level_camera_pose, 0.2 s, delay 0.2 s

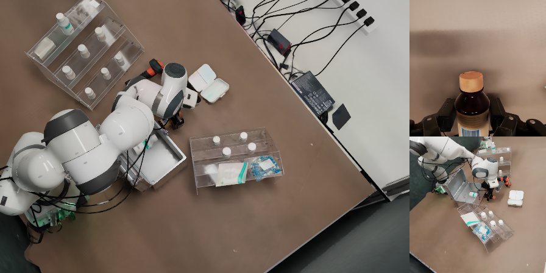R -139 1478 538, -13 98 -12, 56 -3 -83, 42. Camera 1493, 0 95 30, 100 0 0
R465870384487598488556497417042

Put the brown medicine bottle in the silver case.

R464869383487599489557498418002
